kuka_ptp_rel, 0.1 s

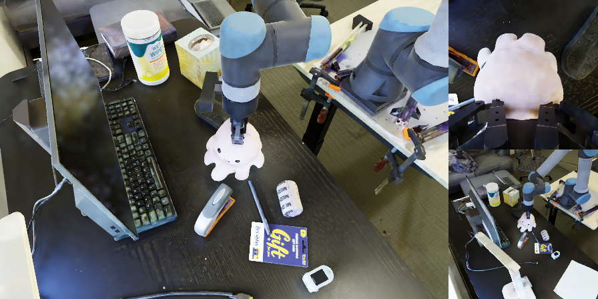R joints -200 -80 124 -133 -90 20, 474 -30 130, -1 0 -100, -64 -77 1, 32. Camera 737 329 718, -29 -48 -82, -84 54 -2

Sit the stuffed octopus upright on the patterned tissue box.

PTP_REL {A1 0.00, A2 -0.47, A3 -0.33, A4 0.80, A5 0.00, A6 0.00}
GRIP(0.3)
